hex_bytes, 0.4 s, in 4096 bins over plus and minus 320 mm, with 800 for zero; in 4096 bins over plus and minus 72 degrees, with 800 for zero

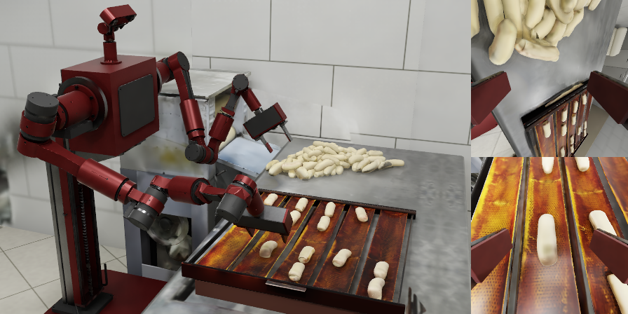R 93 747 1410, 25 78 58, 92 -1 -39, 92. L 176 712 2104, 55 81 -20, 75 -59 -31, 92. Camera 860, 0 34 94, 100 0 0

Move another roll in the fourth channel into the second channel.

80E8207EA7E280C811006800800800800800800013
